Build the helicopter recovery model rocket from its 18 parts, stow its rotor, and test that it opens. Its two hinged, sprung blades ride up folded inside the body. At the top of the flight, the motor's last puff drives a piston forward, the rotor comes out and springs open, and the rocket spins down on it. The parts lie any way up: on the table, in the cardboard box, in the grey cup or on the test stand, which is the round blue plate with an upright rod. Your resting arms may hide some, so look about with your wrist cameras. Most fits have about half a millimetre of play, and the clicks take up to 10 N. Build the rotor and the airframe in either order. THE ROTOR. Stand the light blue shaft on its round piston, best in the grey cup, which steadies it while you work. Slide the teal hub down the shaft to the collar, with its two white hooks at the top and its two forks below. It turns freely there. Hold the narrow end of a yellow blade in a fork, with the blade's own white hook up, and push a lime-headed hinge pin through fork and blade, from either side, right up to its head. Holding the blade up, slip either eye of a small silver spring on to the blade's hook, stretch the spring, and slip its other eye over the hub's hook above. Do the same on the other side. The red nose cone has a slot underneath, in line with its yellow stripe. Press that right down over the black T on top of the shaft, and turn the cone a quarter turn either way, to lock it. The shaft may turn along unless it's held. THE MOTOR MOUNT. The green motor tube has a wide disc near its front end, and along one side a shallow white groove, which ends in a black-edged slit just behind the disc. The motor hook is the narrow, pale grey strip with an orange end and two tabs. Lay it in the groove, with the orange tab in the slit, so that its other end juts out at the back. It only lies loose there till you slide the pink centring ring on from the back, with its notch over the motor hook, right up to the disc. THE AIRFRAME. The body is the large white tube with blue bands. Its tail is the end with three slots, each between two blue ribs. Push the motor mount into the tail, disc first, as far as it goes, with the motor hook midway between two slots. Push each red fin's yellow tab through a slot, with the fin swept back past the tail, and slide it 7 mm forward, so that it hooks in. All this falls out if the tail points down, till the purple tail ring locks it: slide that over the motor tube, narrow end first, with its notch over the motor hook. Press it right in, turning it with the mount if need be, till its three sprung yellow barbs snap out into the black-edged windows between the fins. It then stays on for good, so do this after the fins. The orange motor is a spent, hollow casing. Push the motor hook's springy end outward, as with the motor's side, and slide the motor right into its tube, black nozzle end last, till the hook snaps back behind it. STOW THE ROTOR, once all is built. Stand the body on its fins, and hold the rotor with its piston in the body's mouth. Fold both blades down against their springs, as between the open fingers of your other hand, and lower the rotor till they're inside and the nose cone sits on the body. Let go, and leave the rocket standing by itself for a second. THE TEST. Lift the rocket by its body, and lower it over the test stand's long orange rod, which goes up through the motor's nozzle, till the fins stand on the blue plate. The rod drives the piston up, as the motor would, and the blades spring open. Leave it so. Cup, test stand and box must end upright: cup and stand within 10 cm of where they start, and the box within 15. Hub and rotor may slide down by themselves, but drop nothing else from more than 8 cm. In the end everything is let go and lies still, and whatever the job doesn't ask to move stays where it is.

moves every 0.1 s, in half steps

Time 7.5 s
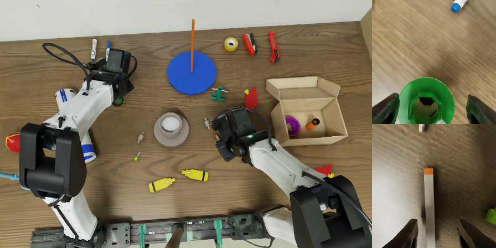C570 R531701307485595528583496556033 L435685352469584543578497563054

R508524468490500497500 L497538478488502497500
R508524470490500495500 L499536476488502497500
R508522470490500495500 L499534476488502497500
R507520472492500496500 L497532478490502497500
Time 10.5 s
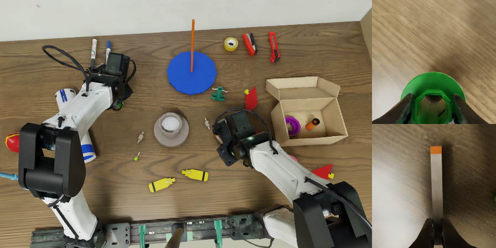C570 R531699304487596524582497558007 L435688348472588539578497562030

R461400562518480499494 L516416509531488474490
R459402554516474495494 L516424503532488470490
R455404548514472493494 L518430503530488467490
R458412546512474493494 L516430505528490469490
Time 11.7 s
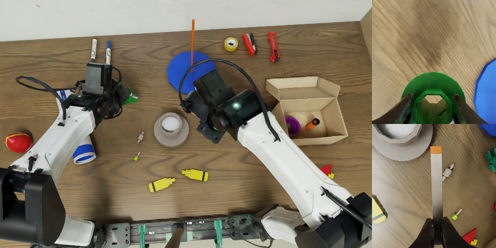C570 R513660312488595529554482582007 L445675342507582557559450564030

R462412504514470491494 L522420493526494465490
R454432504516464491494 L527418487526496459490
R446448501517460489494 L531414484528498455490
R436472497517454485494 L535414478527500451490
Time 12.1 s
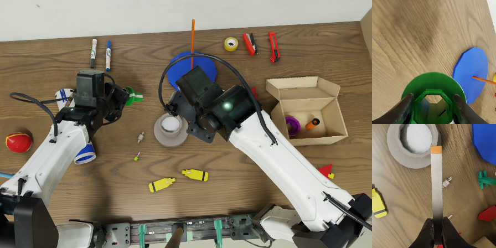C570 R505651310487594532537475590007 L450670338521574564546435560030

R430488498519452485494 L539416476527502449490
R434508493519452483494 L543428482525504447490
R437522489517452481494 L543440484523508447490
R443532483515454479494 L544470492517510447490
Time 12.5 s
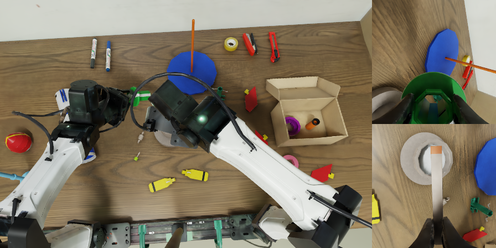C570 R492653306484592536511465593007 L456665335540559570529419551030

R449542483513456479494 L544492494511512446490
R474540499509472484494 L544502492509516448490
R497538514505488490494 L543512486505518450490
R507524516502496494494 L539510476502522452490
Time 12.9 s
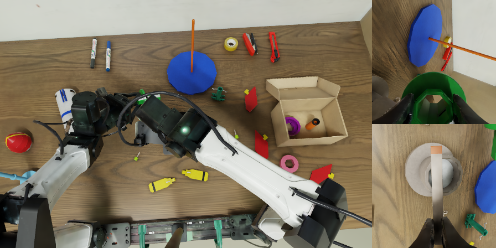C570 R487659305484591538496461592007 L462669334558541570511411544030

R509516513 L538506468502524452490
R507508510 L534502456502526456490
R505504510 L533502446500530458490
R505502510 L529498437500530462490
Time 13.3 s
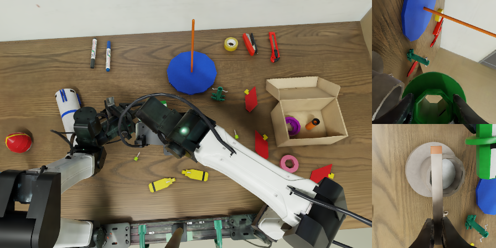C570 R487660305484591538495461592007 L467672327574524563496408540030

R505502510 L525494437500530468490
R505502510 L521492447497524476490
R504502508 L514488457499520480490
R502500504 L510484464503516484490
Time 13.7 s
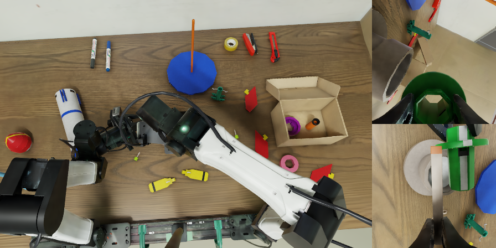C570 R488661306485591538494461592007 L470673318583514553489410541030

L506486470503514488490
L505486478503510490490
L503484484504508492490
L501484488504506494490
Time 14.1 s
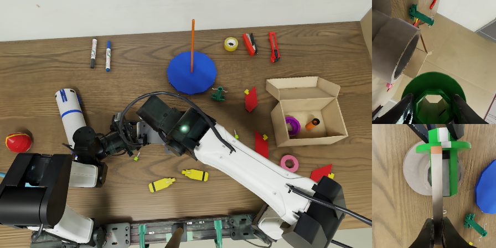C570 R488661306485591538494461592007 L471674313587511548487411543030

R498498500 L501486490506506494490
L498486492508506496490
L498490492506506498490
L498486498508502498490
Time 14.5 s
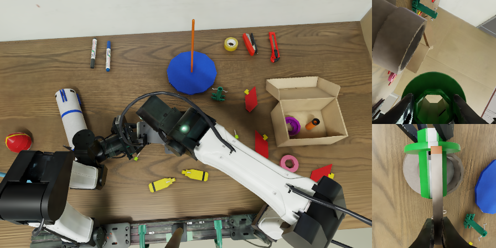C570 R488661306485591538494461592007 L472674310589510545487411544030

L498484502510500499490
L498484506508500498490
L498484508506500500490
L497482510508500500490
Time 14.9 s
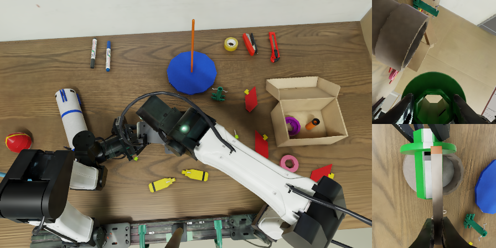C570 R488661306485591538494461592007 L472675309589510544487411545030

L497480510510498501490
L497478512510498499490
L497480510510498501490
L497484510508498500490
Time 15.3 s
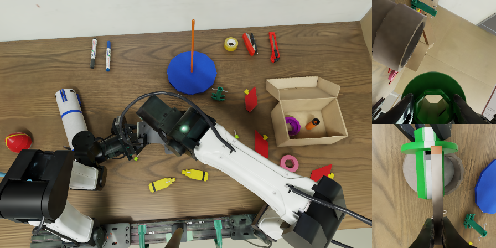C570 R488661306485591538494461592007 L472674310589509545487411543030

L500486508506500500490
L500492508
L500494506
L500498504
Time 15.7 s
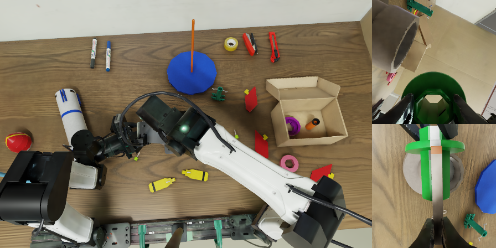C570 R488661306485591538494461592007 L472672311589508545487410541030

hold
hold
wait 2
R502490502504500504494
R504482502506500508494
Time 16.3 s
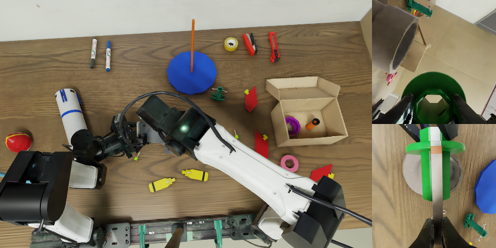C570 R488661306484591538495461592007 L472672311589508545487410541030

R506490504505500510494
R512500503504498508494
R516506497
R516514491
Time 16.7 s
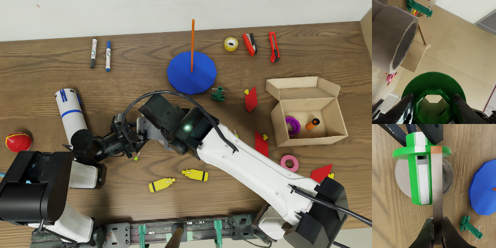C570 R487660309482589541498458591007 L472672311589508545487410541030

R513516491496496500494
R513520491494496498494
R511524491494496496494
R509528490494494496494
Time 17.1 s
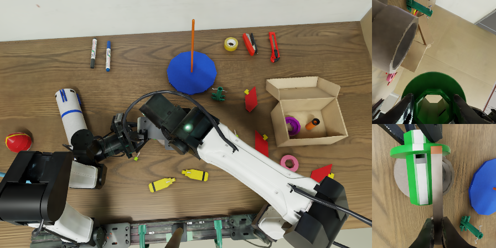C570 R487661309482589542498457590007 L472672311589508545487410541030

R509528488492494496494
R511528489492494496494
R511528489492496496494
R511528487492496496494
R511528487492496496494
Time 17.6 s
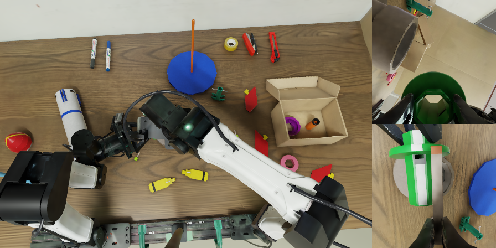C570 R488661309482589541498458591007 L472672311589508545487410541030

R511526487492496496494
R507520490494496496494
R502510494
R502506496
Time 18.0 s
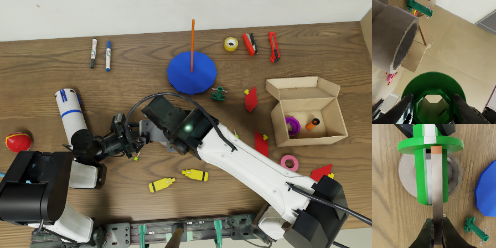C570 R488664308482591539496460592007 L472672311589508545487410541030

R502504498
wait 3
R502502500
R502502498
R500502498
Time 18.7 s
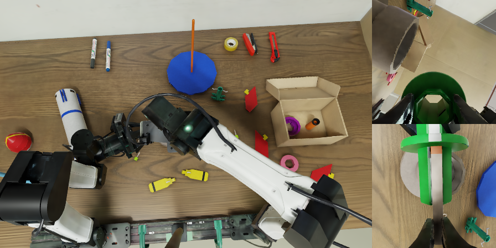C570 R489664307483591538495461592007 L472672311589508545487410541030

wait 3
R500502502500500502494
hold
R500508502
R498512504
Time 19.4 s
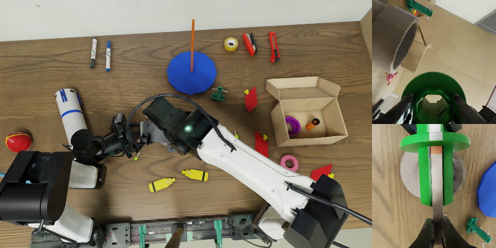C570 R489665308483591538495461592007 L472672311589508545487410541030

R498510504
R500506504
hold
hold
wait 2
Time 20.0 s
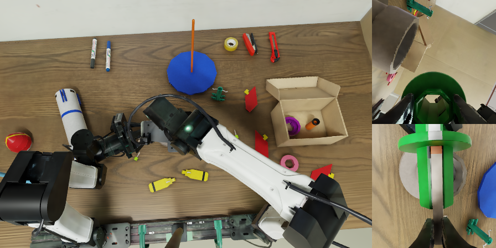C570 R489666308482591538495461592007 L472672311589508545487410541030

hold
hold
hold
hold
R500500500500500500514
